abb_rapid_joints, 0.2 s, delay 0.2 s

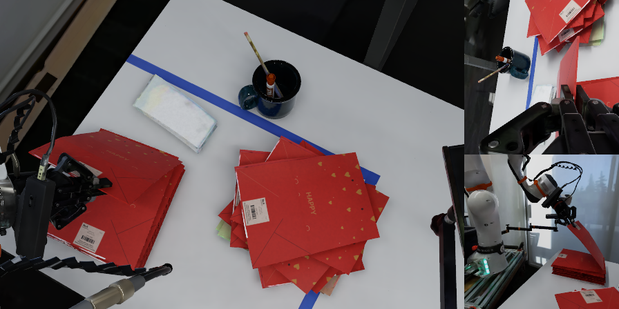R joints 28 -15 10 -153 -59 115 13, 402 80 258, 43 -68 -59, -69 17 -70, 10. Camera 50 -183 1251, 40 5 -91, 12 -99 0
MoveAbsJ [28.2,-14.9,9.8,-152.8,-59.3,114.7,13.1], vmax, fine, tool0;
g_MoveTo 10.0;

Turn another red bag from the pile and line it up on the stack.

MoveAbsJ [28.9,-11.8,12.2,-158.3,-61.8,119.5,23.5], vmax, fine, tool0;
g_MoveTo 0.2;
